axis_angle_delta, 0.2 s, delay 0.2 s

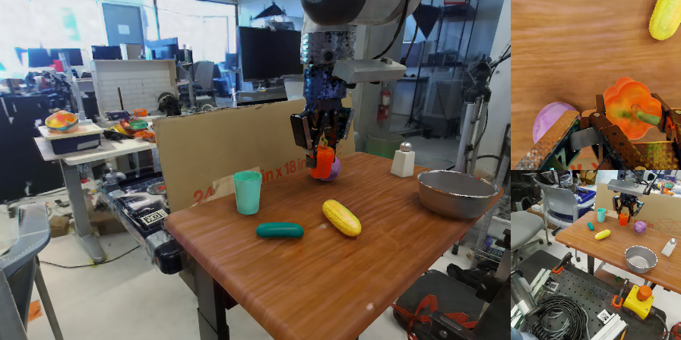R 632 22 75, -1 0 -100, -1 100 0, 47. Camera 275 431 253, 76 -55 -35, -59 -81 -1

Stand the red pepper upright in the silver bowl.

position: -4.3 -3.6 1.1; rotation: 0.41 -0.77 0.48 0.3; gripper: 0.7
